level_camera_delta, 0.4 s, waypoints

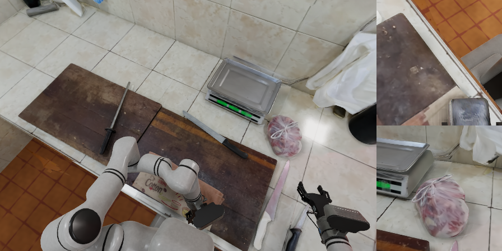R 446 752 108, 18 57 80, 98 -2 -21, 62. L 44 862 12, 15 94 -31, -89 0 -45, 62. Camera 927, 0 90 43, 100 0 0

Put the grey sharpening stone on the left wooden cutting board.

L502510496500500500500
